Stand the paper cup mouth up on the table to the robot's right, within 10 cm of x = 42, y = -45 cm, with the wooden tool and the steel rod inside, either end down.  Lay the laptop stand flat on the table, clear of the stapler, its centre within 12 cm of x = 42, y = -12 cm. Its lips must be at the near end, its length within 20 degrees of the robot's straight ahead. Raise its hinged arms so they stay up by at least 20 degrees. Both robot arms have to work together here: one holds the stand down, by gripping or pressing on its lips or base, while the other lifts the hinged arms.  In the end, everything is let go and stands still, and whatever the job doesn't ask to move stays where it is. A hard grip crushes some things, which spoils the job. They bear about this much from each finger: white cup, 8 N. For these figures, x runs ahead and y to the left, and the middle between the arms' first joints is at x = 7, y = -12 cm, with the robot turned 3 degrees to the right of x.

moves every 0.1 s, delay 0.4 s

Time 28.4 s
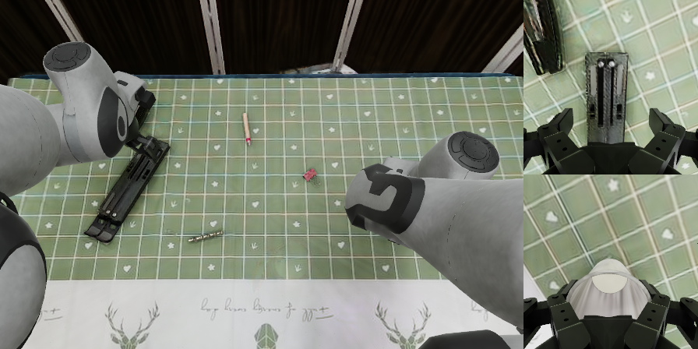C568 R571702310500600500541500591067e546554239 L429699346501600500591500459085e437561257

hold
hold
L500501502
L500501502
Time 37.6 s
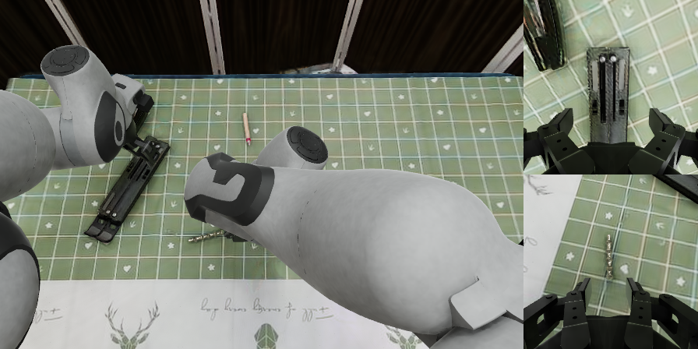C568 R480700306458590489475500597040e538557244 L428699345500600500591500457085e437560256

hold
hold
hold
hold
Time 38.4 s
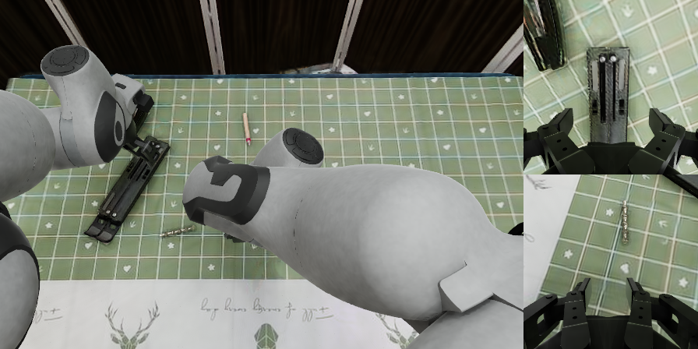C568 R480702306459591489474500597040e538558246 L428699345500600500591500457085e437560256

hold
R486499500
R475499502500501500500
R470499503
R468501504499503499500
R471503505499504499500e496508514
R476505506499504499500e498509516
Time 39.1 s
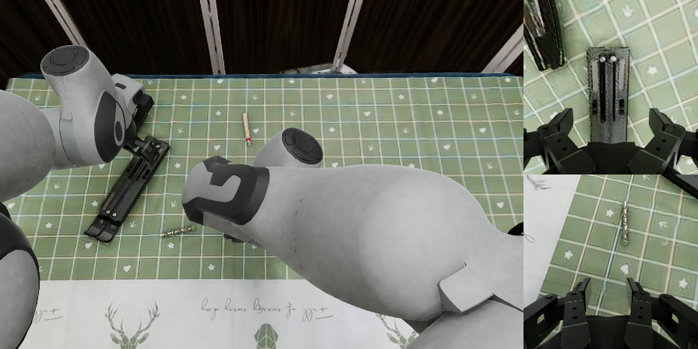C568 R477701306459590489473499596040e537558246 L428699345500600500591500457085e437560256

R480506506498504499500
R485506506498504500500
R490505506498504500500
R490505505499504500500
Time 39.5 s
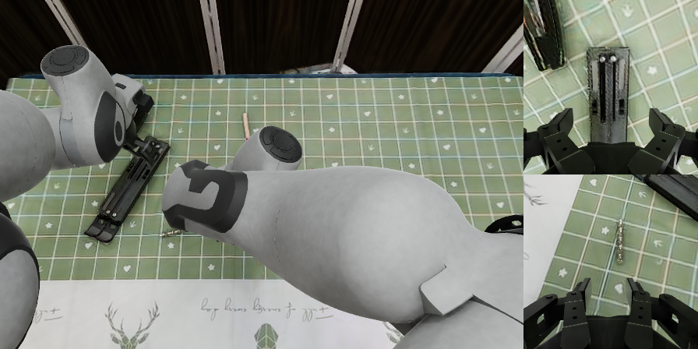C568 R469700306459591490472498596040e536559247 L428699345500600500591500457085e437560256

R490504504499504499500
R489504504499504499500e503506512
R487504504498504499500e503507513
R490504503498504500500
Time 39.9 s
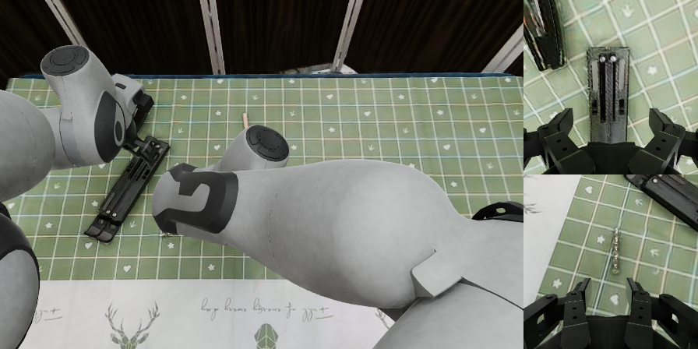C568 R467700307459590490473499596040e536560249 L428699345500600500591500457085e437560256

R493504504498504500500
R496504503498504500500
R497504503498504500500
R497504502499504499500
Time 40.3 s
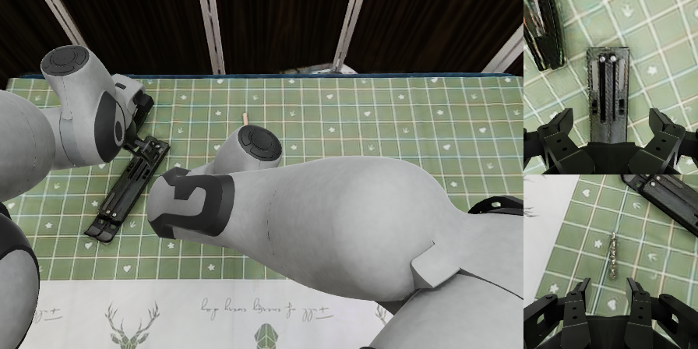C568 R464700307459591490473499596040e536561250 L428699345500600500591500457085e437560256

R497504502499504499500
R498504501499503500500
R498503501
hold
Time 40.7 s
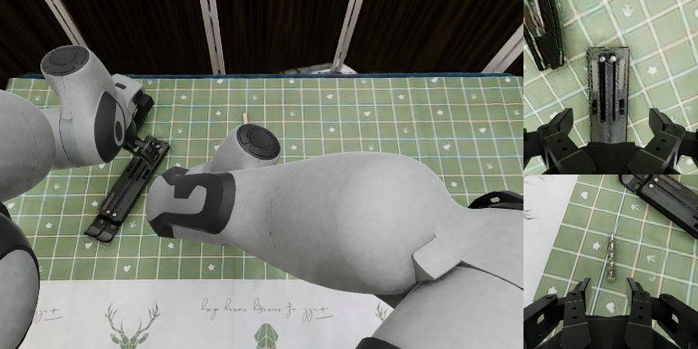C568 R464700308459591490474499597040e537561251 L428699345500600500591500457085e437560256

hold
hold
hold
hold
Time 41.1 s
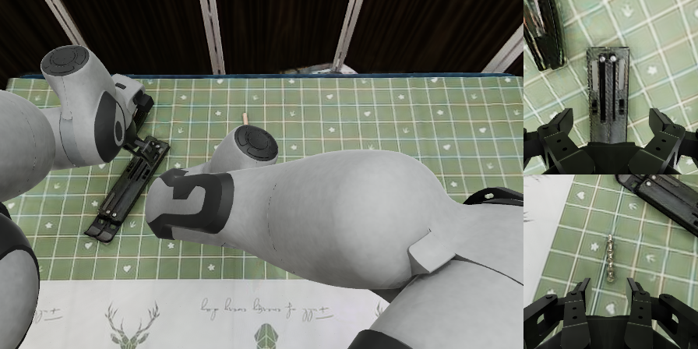C568 R463701308459591490476500597040e536562252 L428699345500600500591500457085e437560256

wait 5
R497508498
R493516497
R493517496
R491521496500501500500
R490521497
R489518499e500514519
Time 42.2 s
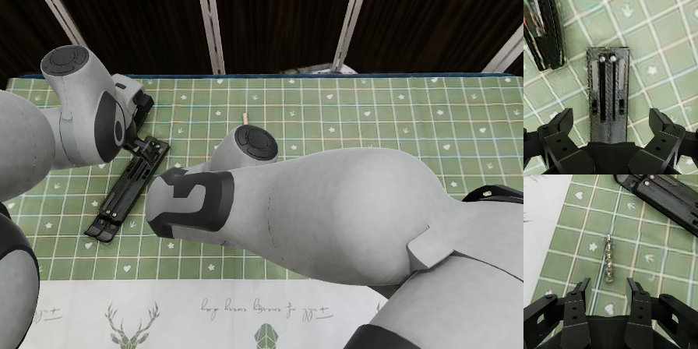C568 R463702308459591491477500597040e536563253 L428699345500600500591500457085e437560256

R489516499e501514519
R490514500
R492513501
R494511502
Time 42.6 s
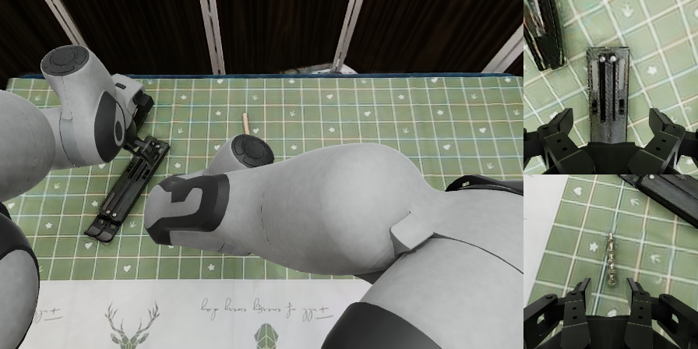C568 R461708307459591491478499597040e535566257 L428699345500600500591500457085e437560256

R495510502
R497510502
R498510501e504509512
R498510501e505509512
